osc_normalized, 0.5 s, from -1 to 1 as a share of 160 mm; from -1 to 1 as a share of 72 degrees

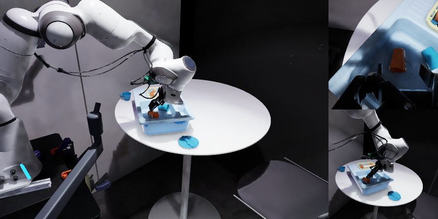R 621 -27 119, -6 61 -79, 98 19 8, 69. Camera 39 -903 673, 51 71 -48, 81 -58 0

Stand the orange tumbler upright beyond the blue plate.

[0.001, 0.067, -0.087, 0.008, 0.008, -0.012, -0.56]
